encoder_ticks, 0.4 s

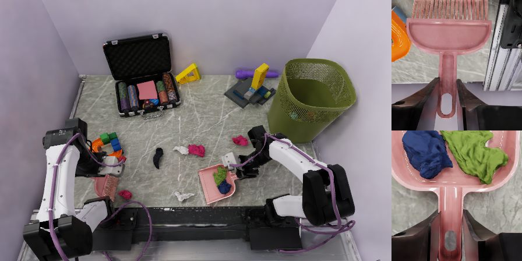R joints 15 75 38 -53 -34 -88, 157 -191 53, -14 55 -82, 97 23 -2, 26. L joints 12 58 56 -87 4 105, 132 352 157, 2 -8 -100, -100 6 -2, 21. Camera -180 9 947, 52 -3 -85, -2 -100 3
2221,2896,2478,1441,1656,1047,26,2183,2711,2681,1053,2098,3246,21

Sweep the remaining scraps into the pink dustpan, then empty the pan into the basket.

2226,2901,2477,1453,1676,1046,0,2154,2726,2630,1060,2225,3257,0
